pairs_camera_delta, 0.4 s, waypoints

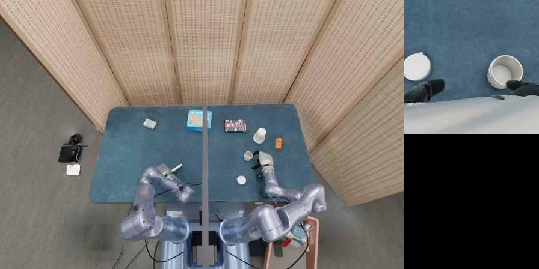R 313 168 1323, -55 28 78, 22 -86 47, 78, tips -5 87 130, -14 150 139, -23 79 97, -35 84 75, -51 82 66. L -218 249 1331, 11 40 91, -63 -68 37, 14, tips -3 95 113, 14 115 138, 21 81 92, 35 87 77, 51 83 66. Camera 1319, -1 -48 -88

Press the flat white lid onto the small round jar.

R: position x=-53 y=+67 z=-15 rotation rx=-6.3 ry=+23.0 rz=-9.8 grip=-1 thumb thumb_x=+0 thumb_y=+1 thumb_z=-1 index index_x=+0 index_y=+0 index_z=+0 | L: position x=+0 y=+0 z=+0 grip=-14 thumb thumb_x=+0 thumb_y=+0 thumb_z=+0
